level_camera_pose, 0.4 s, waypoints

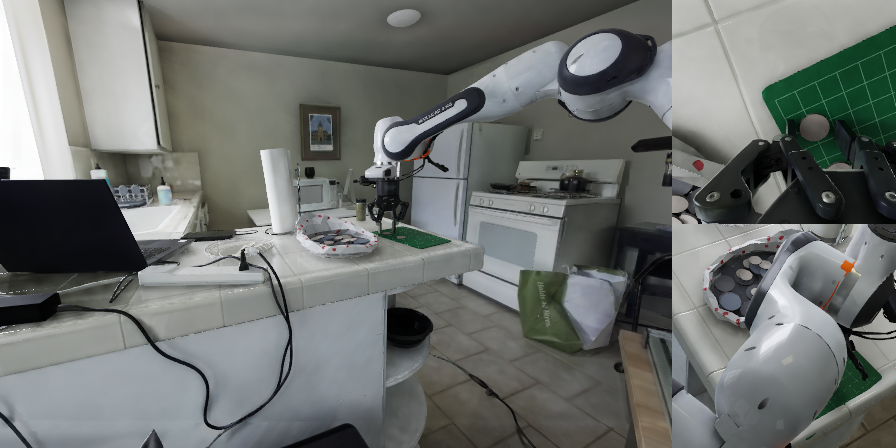R 163 218 905, 0 100 -1, 100 0 9, 42. Camera 237, 0 21 98, 100 2 0
R541555476500600499600500509042

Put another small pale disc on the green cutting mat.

R541554477500600500600500508041
